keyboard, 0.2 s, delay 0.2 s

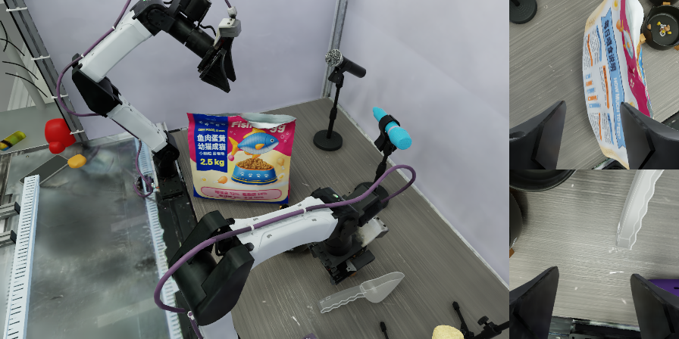R 166 713 383, 25 95 18, 48 4 -88, 71. L -66 480 797, 79 59 -18, -21 -2 -98, 50. Camera 843, 0 72 70, 100 0 0

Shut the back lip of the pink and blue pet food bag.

R> a11 r21 w15 i4 q4 l6 z10
